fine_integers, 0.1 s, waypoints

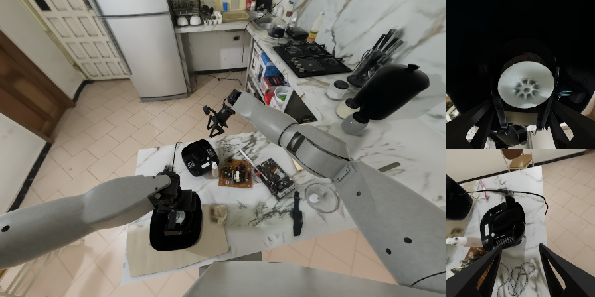R 675 134 132, -35 63 -70, 94 26 -23, 66. L 300 227 132, -1 5 -100, -7 100 6, 79. Base. Head 0 56. Camera 161 62 734, 56 1 -83, 1 -100 0
67463,13442,13181,-15221,-18143,-3591,6593,29999,22718,13182,1151,-31278,-860,7910,0,0,0,0,9788

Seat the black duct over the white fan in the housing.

67463,13483,13250,-15198,-18132,-3626,6758,30264,22889,13170,1138,-31289,-870,3876,-13,-4,-7,0,9787
